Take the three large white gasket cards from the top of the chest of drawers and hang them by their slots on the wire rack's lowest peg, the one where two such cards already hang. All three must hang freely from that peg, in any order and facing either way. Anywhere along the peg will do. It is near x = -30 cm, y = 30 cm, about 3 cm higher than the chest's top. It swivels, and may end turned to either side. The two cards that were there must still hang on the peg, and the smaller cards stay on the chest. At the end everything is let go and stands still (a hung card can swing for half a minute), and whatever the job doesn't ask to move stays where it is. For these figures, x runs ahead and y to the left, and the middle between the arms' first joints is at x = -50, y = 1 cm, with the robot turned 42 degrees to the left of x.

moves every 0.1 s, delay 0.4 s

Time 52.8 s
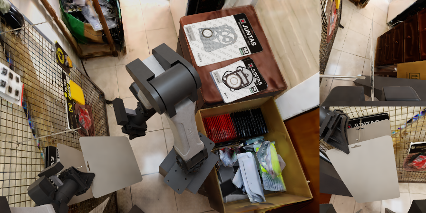C572 R470704287434565461467522592040 L437715251523571567581448528003

R503503509506500498500 L507500496499502498498
R504503508505500497500 L506500497
R504503506504500498500 L504500497
R503502505 L504500497
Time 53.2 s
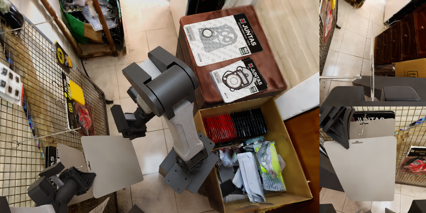C572 R469705288435567463461512591040 L438715251525569568581447524003

R501500503 L503500498
L502500499
hold
hold
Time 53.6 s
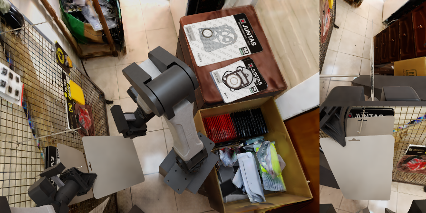C572 R470706290436569466460509591040 L438715251527569567581446523003

hold
L499499502
L498499502
L498499502
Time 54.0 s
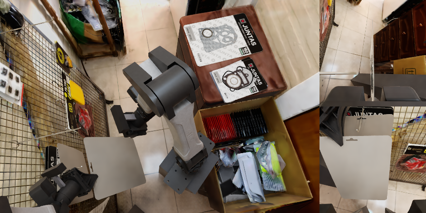C572 R470706291437570467460508591040 L439715250528570566581446524003

L498499502
L498499502
L498499502
L496496503
L493493504
L487488505
L481482507
L481486506
L483493501
L491500496
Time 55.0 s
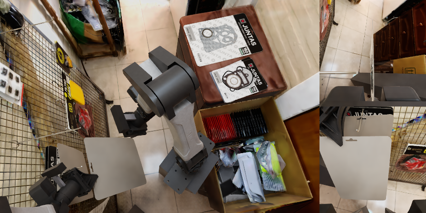C572 R470706291437570467460508592040 L439714250528570565581446524003

L497503493
L499503495
L499502497
L498502498
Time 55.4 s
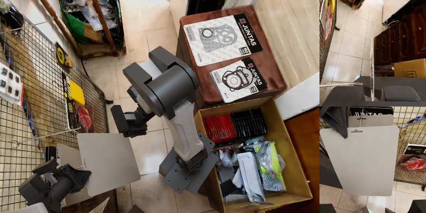C572 R470706291437570467460508592040 L433711253526569567582447522003

L498502498
L498502498
L498502499
L500502499
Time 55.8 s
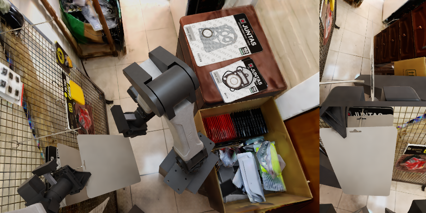C572 R470706291437570467460508592040 L434711252528570566582447522003

L501502499
L502502498
L502502498
L501501499
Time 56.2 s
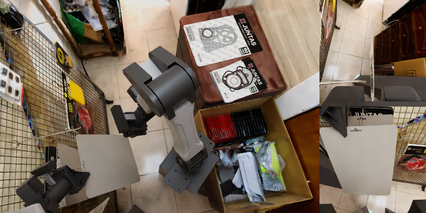C572 R470706290437570466460508591040 L433711252527569567581446523003

hold
hold
hold
R501502511502503498500 L499501499
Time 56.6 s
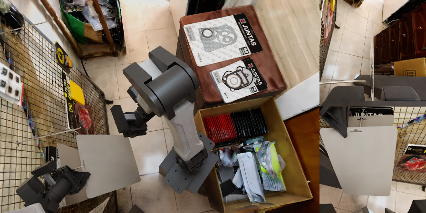C572 R470706290437570466460508591040 L433711252528569566581446523003

R501504522504505496500 L499501499
R504508546509510492500 L497502499
R507512566513514488500 L496503499
R516515577515518484500 L494503499
R525518577515520481500 L494503499
R534517574513521479500 L494503499
R538516571512521478500 L494503499
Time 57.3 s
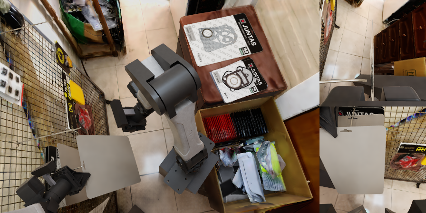C572 R469706302435573477468502595040 L433712251528570566581446523003

R543512571512522478500 L496505499
R546510569512522478500 L497506499
R552507565511523478500 L498506500
R556506562510524478500 L498504501
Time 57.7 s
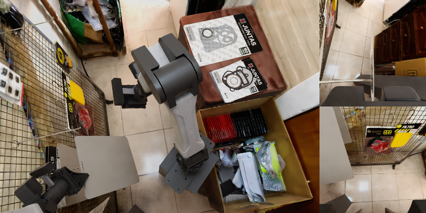C572 R474708329444583503488489599040 L431713251528570566581446523003

R561503558509525479500 L498501502
R563501556509525479500 L498500503
R566498551509526479500 L498499503
R568496547508526479500 L498499503
